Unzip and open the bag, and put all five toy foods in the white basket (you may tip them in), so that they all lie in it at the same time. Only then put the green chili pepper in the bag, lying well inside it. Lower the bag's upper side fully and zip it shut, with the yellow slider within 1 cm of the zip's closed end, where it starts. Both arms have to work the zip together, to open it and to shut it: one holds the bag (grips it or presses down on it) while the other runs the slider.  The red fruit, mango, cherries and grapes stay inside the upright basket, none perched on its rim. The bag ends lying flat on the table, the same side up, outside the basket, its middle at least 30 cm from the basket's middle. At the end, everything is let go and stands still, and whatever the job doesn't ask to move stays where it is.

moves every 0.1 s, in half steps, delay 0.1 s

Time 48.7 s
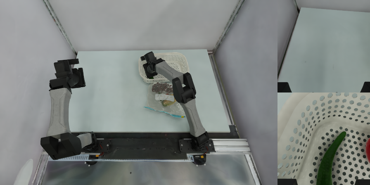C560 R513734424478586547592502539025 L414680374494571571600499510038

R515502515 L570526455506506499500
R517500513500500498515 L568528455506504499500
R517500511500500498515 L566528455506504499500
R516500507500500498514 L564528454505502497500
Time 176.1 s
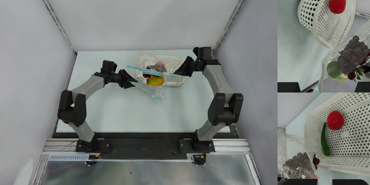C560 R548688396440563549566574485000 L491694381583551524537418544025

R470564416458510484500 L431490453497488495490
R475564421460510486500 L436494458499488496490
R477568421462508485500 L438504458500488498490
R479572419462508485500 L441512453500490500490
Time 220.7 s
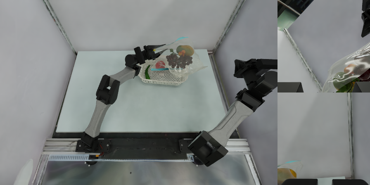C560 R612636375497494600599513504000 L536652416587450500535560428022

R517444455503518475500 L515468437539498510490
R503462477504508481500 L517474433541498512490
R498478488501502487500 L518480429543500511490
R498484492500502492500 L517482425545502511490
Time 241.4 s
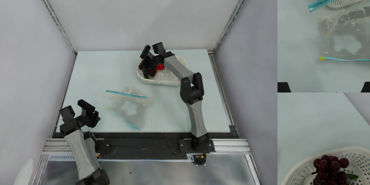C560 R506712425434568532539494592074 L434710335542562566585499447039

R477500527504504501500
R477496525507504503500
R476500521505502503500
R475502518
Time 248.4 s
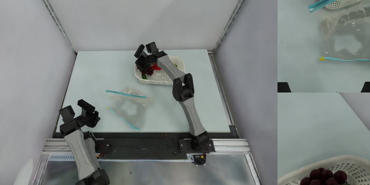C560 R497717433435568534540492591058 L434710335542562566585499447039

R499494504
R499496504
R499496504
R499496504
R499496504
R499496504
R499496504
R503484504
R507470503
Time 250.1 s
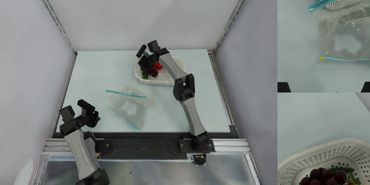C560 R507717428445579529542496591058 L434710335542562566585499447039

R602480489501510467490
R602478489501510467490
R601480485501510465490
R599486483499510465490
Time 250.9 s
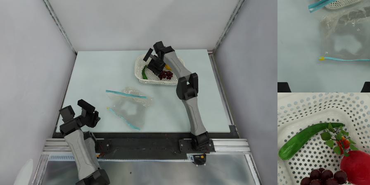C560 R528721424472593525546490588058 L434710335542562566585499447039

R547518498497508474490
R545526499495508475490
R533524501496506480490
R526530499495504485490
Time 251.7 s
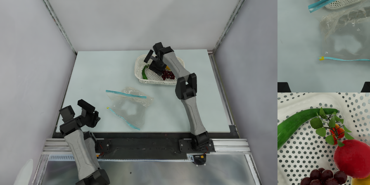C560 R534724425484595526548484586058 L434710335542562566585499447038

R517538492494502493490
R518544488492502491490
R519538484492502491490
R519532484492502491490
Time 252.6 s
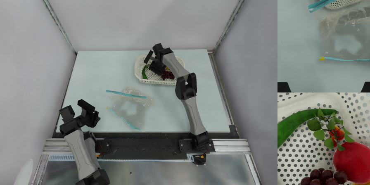C560 R534726426485595528548483586058 L434710335542562566585499447038

R517526484491502494490
R515524485491502494490
R511522485491502496490
R510522488493502497490
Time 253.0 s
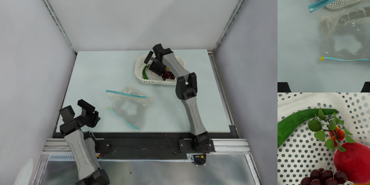C560 R534726426486595528548482586058 L434710335542562566585499447038

R510522488493502497490
R509522486491502498490
R508522488491502498490
R508520488491502498490
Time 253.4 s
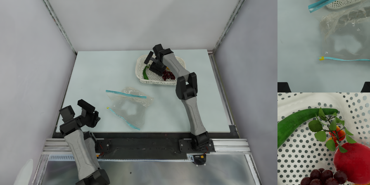C560 R535727426487595528547481586058 L434710335542562566585499447038

R506520489491502498490
R506520491492502500490
R506520491492502500490
R506520491492502500490
R506520491492502500490
R505520493494502499490
R503518495494502499490
R503518495
R502518498
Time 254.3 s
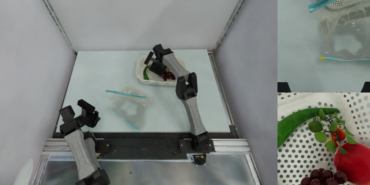C560 R536727425488596527547482586058 L434710335542562566585499447038

R500516498
R500516498
R500516498
R500516498
R500516498
R500516498
R500516498
R502516498
R502516498
R508516498
R514516497
R514512497496502501514
R515506495496502501509
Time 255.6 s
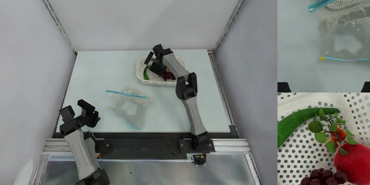C560 R536727425488596526547482586058 L434710335542562566585499447038

R513506495496502501516
R505494505500500502505
R493472514509498504500
R486462519513496505500
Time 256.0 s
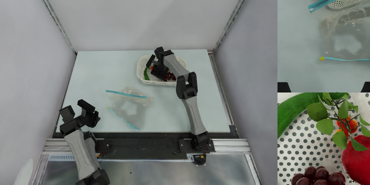C560 R540733421491598518548489587073 L434710335542562566585499447038

R485458524516496507500
R485458524516496507500
R488444519515498505500
R490434510513498505500
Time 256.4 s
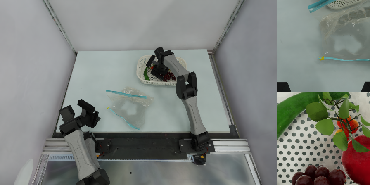C560 R539733422491598518549488587073 L434710335542562566585499447038

R491418506513498505500
R493402504513498505500
R492374502518498506500
R492354502520498506500
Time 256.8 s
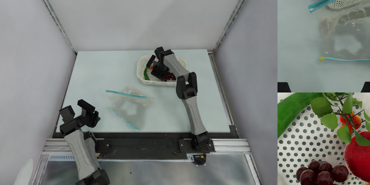C560 R540731420492598516548490587073 L434710335542562566585499447038

R481358498521506512500
R467374501522516516500
R456404493517534523493
R442428488514546530493
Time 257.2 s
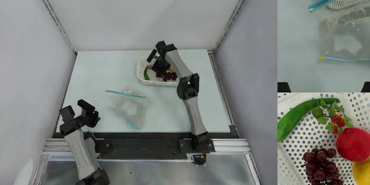C560 R540717419490597521555488583069 L434710335542562566585499447038

R427444483513554534492
R421450474509556535500
R419454466505558536492
R422458467505560536500
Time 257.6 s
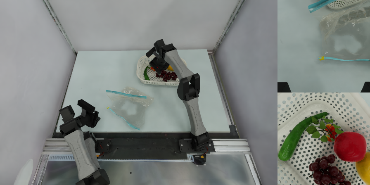C560 R531715418484594529576494564059 L434710335542562566585499447038

R424458467506562538493
R424456469506562538500
R426454469505562536492
R428454470505564536500
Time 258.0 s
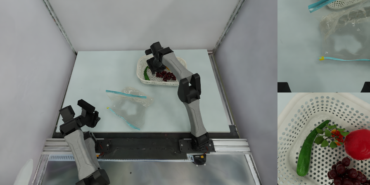C560 R520715415478591536592507538049 L434710335542562566585499447038

R430456470505564536493
R433458471505564534500
R453458479505548523500
R471456488507530515500
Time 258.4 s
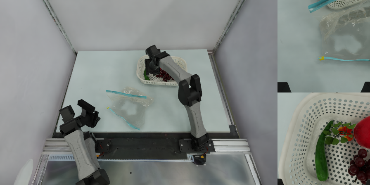C560 R511715412477588542597520511042 L434710335542562566585499447038

R487456495508516509500
R493456497509508506500
R493456497509504506500
R493456497511502504500
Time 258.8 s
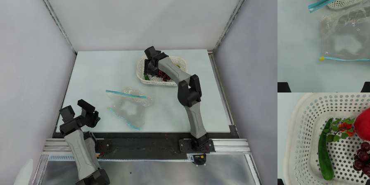C560 R510715411478588543597522505042 L434710335542562566585499447038

R494460499509502504500
R493474497507500503500
R495494497
R497508496
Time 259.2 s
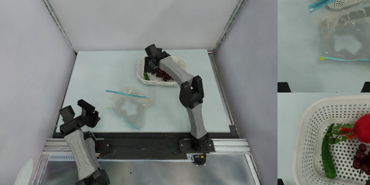C560 R510708412477585548597524504042 L434710335542562566585499447038

R502512498
R500508500
R500506500
R500506500
R500506500
R500506500
R500506500
R500506500
R500506500
R500506500
R500506500
R500506500
R492524522498490498500
R486542542498480498500
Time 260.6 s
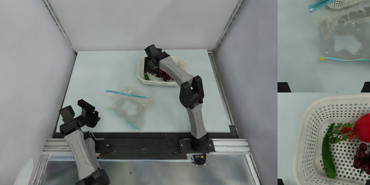C560 R509709411477585548597524505042 L434710335542562566585499447038

R480558559500472498500
R480566561498466500500
R491556553500474502500
R497544546500484502500
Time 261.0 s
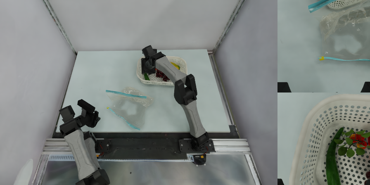C560 R505720419472586543596522517042 L434710335542562566585499447038

R500536537503492504500
R495536536503494505500
R501540526
R506550517
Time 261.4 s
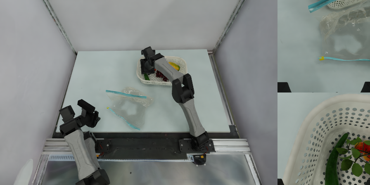C560 R503725423470585544595523521042 L434710335542562566585499447038

R510554510
R515560503493498497500
R516556501493498497500
R516556501493498497500
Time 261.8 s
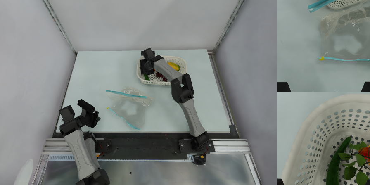C560 R502727424468583546595524522042 L434710335542562566585499447038

R520562496491500496500
R523564491489500494500
R524570489486500493500
R524576487486500493500
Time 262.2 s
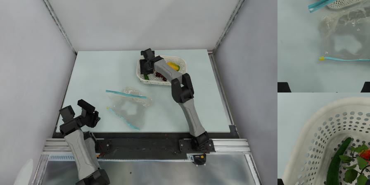C560 R502728426467581548594525522042 L434710335542562566585499447038

R524580487486500493500
R525578484484500493500
R527578482482500492500
R527578482482500492500
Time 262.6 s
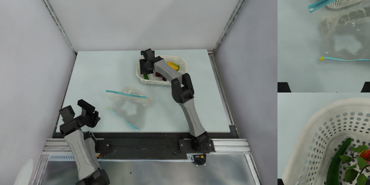C560 R501728426466580549594525523042 L434710335542562566585499447038

R527578482482500492500
R527578482482500492500
R527578482482500492500
R527578482482500492500
R527578482482500492500
R527578482482500492500
R527578482482500492500
R527578482482500492500
R527578482482500492500
R527578482482500492500
R500500500500500500500
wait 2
R504504501
R508498500
R512492498496500499500
R520494496491502498507
R521494494489500496507
R522496497489500498505
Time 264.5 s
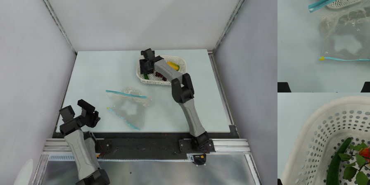C560 R503728424468583546595524522049 L434710335542562566585499447038

R520496508490502500500
R519494514492502502500
R519498514490502502500
R515504511492500502500
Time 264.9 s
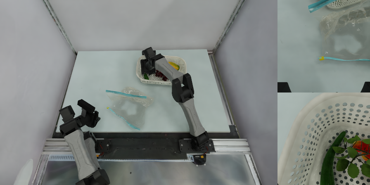C560 R506727423470586541595524519049 L434710335542562566585499447038

R509504512
R504502511
R502500510
R504500511
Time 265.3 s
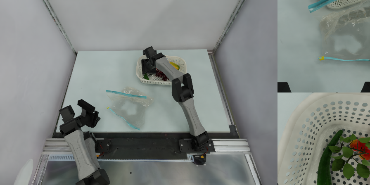C560 R506727423470587540595524519049 L434710335542562566585499447038

R504500511
R504502509
R505502505
hold
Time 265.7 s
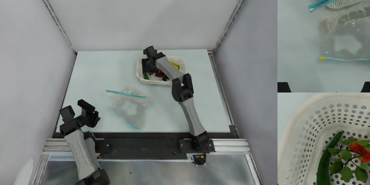C560 R507727424469586540595525519049 L434710335542562566585499447038

hold
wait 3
R496510499
R491518498
R491526498
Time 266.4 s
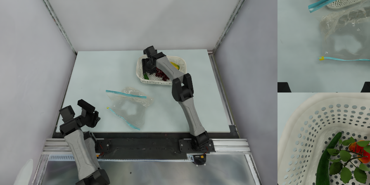C560 R507727424469586540595525519049 L434710335542562566585499447038

R491534496
R492540489
R495546485
R499544484493502497500
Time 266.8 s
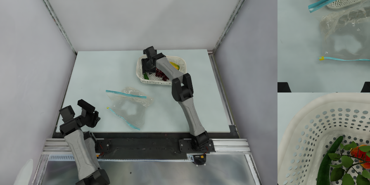C560 R506729426468585542595526520049 L434710335542562566585499447038

R499542484495502497500
R497540484
R496538482495502497500
R497534484
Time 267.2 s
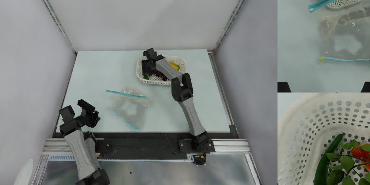C560 R506733426468585542595526520049 L434710335542562566585499447038

R497536484
R498534482493502497500
R498534480493502497500
R500532480493500495500
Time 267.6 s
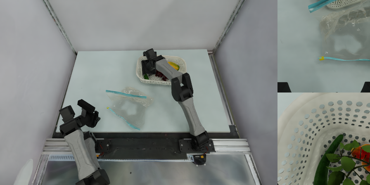C560 R506733427468585542594526520049 L434710335542562566585499447038

R500534480493500495500
R500534480493502495500
R500534480493502495500
R500532480493502495500
R500532480493500495500
R500532480493500495500
R500534480493500495500
R500532480493502495500
R500532480493502495500
R500532480493502495500
R499520488493500495500
R499508496493500495500
R498508498493500497460
R496508499496502499460
R496506499498502500466
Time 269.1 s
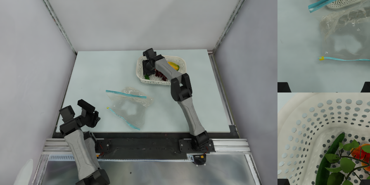C560 R506734426469586540595525519029 L434710335542562566585499447038

R496504499498502500477
R496504499498500500478
R496504499498500500478
R496504499
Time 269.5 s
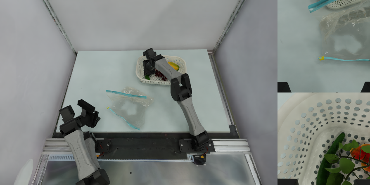C560 R506734427469586540595525519023 L434710335542562566585499447038

R496504499
R496504499
R496504499
R497504496
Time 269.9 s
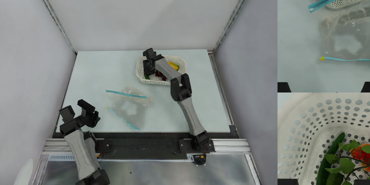C560 R506734427469586540595525519023 L434710335542562566585499447038

R497502496
R497504496
R497502496
R497502496
R497504496
R497504496
R497502496
R499502496
R495492497500494500490
R493482495500488500490
R489472496500484500490
R485462497504478501490
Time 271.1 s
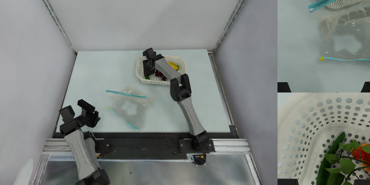C560 R505733426469587538595525520023 L434710335542562566585499447038

R484450501511474504490
R482440502515470505490
R488420502520470508490
R493396506524472509490
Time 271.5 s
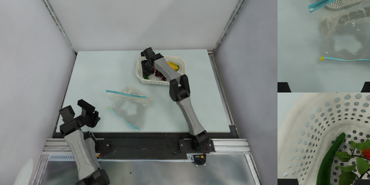C560 R503733424463587533591527530023 L434710335542562566585499447038

R498372502529474510490
R502344500535476513490
R503350504533482513490
R505340495531478512490
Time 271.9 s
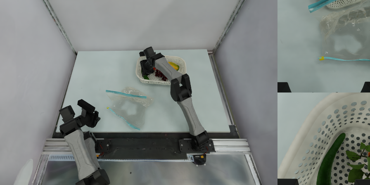C560 R502727422457584533587529539023 L434710335542562566585499447038

R511344483528476508490
R516344468528472506490
R518334461530470506490
R517358472528476506490
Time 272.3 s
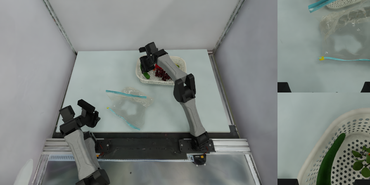C560 R502712418450580533581529551023 L434710335542562566585499447038

R512388487526484505490
R513424493519490502490
R513444495515494501490
R513444495515496501490
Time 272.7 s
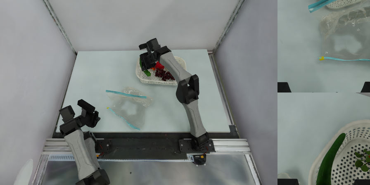C560 R502705417447578534577528557023 L434710335542562566585499447038

R514444497515496501490
R510440500515498503490
R509440502515498503490
R507456503511500502490
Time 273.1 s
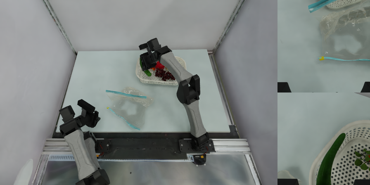C560 R502700416446576535576526560023 L434710335542562566585499447038

R505480505
R505504505
R503510505
R503510505
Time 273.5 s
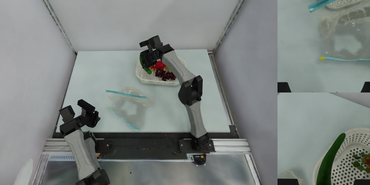C560 R503696416445575537575525561023 L434710335542562566585499447038

R501510504
R501510504
R501508504
R499508504
R498508502
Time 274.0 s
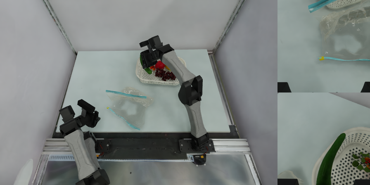C560 R503697416445575537576525560023 L434710335542562566585499447038

R497508505
R498510502
R498510502
R498508502
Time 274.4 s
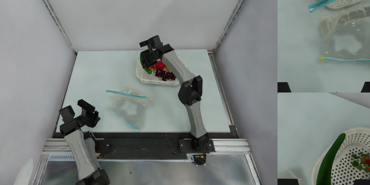C560 R503697416446575537576525560023 L434710335542562566585499447038

R498506502
hold
hold
R498496500
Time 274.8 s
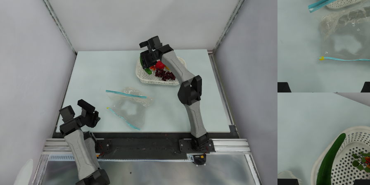C560 R503698416446576537576525560023 L434710335542562566585499447038

R498496500
R494476479506496499490
R489458455509494494490
R484442436514490491490
R485436440515490493490
R488420435517488494490
